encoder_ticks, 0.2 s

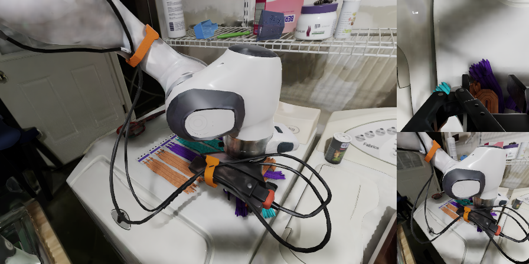R joints -27 16 -11 -121 5 137 -42, 460 -348 34, 0 1 -100, -4 100 1, 52. Camera 194 -488 446, 59 58 -57, 66 -75 -8
1746,2230,1923,674,2103,3612,1566,52

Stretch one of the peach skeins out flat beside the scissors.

1744,2245,1929,691,2104,3611,1570,53
